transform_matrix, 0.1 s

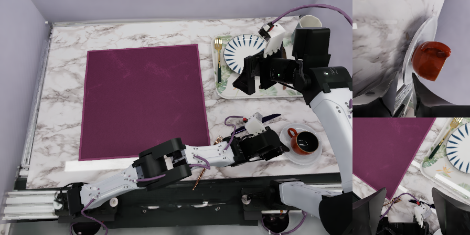R 334 -206 242, 57 55 -61, 54 -81 -22, 85. L 167 -367 22, 32 -79 -52, 20 -48 85, 25. Camera -22 3 839, 36 0 -93, -2 -100 -1
right matrix: 0.619 0.540 0.571 0.334 0.203 -0.812 0.547 -0.206 0.759 -0.222 -0.612 0.242; gripper: 0.085
left matrix: 0.926 0.198 0.323 0.167 0.379 -0.482 -0.790 -0.367 -0.001 0.853 -0.521 0.022; gripper: 0.025

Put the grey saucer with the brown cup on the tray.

right matrix: 0.618 0.540 0.571 0.334 0.204 -0.812 0.547 -0.206 0.759 -0.222 -0.612 0.242
left matrix: 0.926 0.198 0.321 0.166 0.378 -0.483 -0.790 -0.367 -0.001 0.853 -0.522 0.022
